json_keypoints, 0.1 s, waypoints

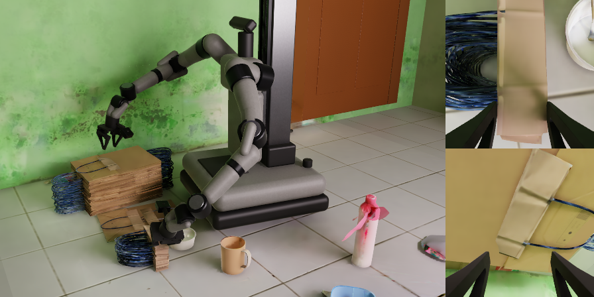R 538 -259 243, 17 -8 -98, 81 58 9, 57. L 459 319 84, 15 -57 -81, -99 -5 -14, 47. Base. Camera 743 1682 921, -33 -88 -34, -94 35 0
{"right": {"points": [517.0, -248.6, 361.0, 506.6, -281.2, 239.7, 569.1, -236.4, 246.8]}, "left": {"points": [441.7, 387.4, 180.9, 426.6, 317.0, 79.3, 492.3, 320.4, 89.0]}, "base": [0.0, 0.0, 0.000]}

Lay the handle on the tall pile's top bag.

{"right": {"points": [514.0, -244.8, 360.5, 497.8, -283.7, 239.1, 570.7, -227.7, 246.4]}, "left": {"points": [437.9, 383.3, 183.5, 425.7, 313.5, 81.9, 486.4, 316.6, 91.1]}, "base": [0.0, 0.0, -0.001]}
